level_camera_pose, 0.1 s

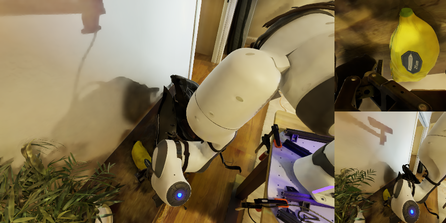R -86 725 300, -34 76 55, -84 1 -55, 87. Camera 782, 0 76 66, 100 0 0
R478681325466576555416501445087

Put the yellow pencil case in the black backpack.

R476685327465577554416500446088
